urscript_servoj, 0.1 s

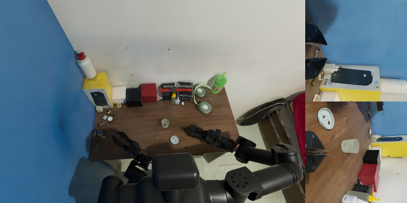R joints -67 -80 127 -103 -53 -40 13, 373 -199 34, 48 81 -35, 86 -51 0, 8. L joints 24 14 -27 -123 -1 2 80, 352 282 107, 65 76 -5, 76 -65 0, 27. Camera 8 60 1146, 48 -2 -88, -7 -100 -1
servoj([-1.1773, -1.4021, 2.2121, -1.8039, -0.9332, -0.6979, 0.2274]) # right
rq_move(236) # right
servoj([0.4220, 0.2487, -0.4730, -2.1515, -0.0261, 0.0368, 1.3916]) # left
rq_move(191) # left

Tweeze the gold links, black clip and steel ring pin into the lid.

servoj([-1.1670, -1.3875, 2.2121, -1.7874, -0.9315, -0.7117, 0.2222]) # right
rq_move(239) # right
rq_move(190) # left
